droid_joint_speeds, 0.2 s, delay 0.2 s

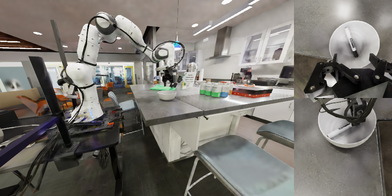R joints -1 22 -3 -102 1 124 -15, 647 -40 116, 0 -1 -100, -17 99 -1, 88. Camera 248 -709 229, 27 93 -27, 96 -29 -4

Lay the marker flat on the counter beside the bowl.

[0.00, 0.00, -0.01, 0.00, 0.00, 0.00, 0.00, 0.00]
